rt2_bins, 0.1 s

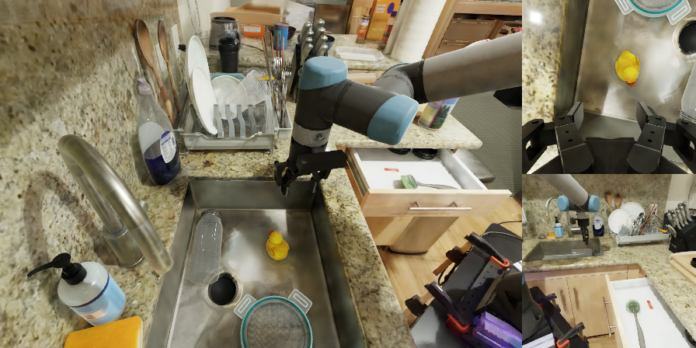R 492 267 233, 1 -1 -100, 40 92 0, 60. Camera 212 617 678, 57 -46 -68, -60 -80 4

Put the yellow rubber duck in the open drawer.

0 129 131 109 128 128 130 69
